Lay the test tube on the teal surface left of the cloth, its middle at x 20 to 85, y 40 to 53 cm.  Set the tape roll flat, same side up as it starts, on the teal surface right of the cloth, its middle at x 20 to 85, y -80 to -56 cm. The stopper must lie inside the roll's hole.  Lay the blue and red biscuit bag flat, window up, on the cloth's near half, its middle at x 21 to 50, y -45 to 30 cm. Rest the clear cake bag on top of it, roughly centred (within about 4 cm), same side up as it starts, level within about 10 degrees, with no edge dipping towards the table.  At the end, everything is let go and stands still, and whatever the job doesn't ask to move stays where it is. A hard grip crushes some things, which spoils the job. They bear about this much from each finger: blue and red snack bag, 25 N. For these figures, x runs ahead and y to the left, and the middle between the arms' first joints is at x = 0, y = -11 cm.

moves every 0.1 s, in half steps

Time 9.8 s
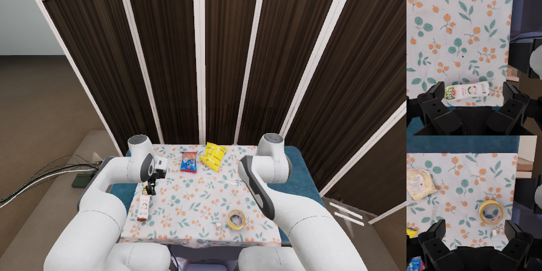C546 R559706360500600499497499400085e556621242 L434709361501600496498496400085e432622245

R482520490500498500500
R465538482500496500500
R437568469502494500491
R426580464502492500491
R417590458502492500487
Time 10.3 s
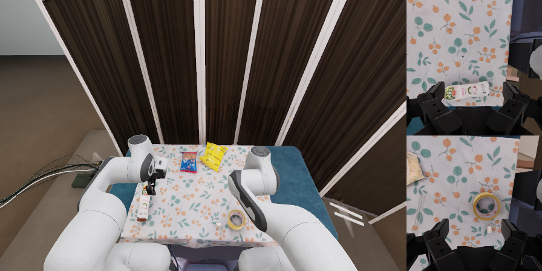C546 R546720353500600499503499400074e558622240 L434709361501600496498496400085e432622245

R414592460502492500493
R414592460502492500489
R412594459502492500493
R416596462502490500487
R420596463502488500492
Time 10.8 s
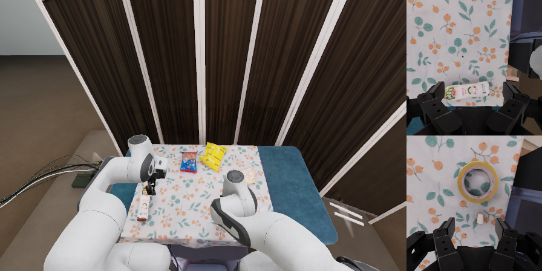C546 R525745342501600500513500401056e559619248 L434709361501600496498496400085e432622245

R433590470500492502493
R444582476
R466564489
R479552494
R492526498
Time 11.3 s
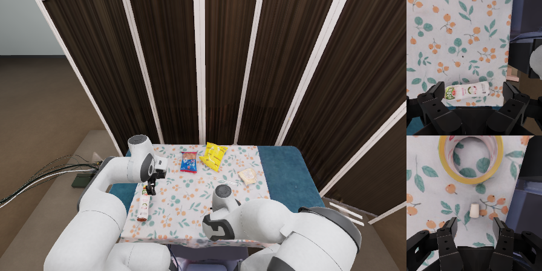C546 R515762337500600499515499401052e552614269 L434709361501600496498496400085e432622245

R496508501
R500496502
hold
hold
hold
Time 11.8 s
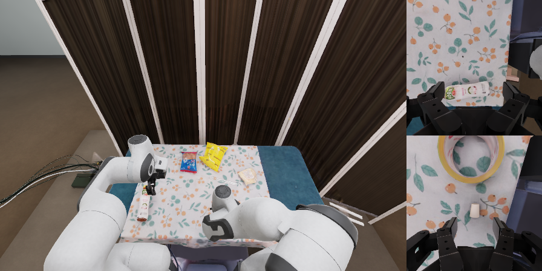C546 R515762337500600500515500401052e551614273 L434709361501600496498496400085e432622245

hold
R500530500
R502560498500504500500
R502576500
R499564504
R497534505
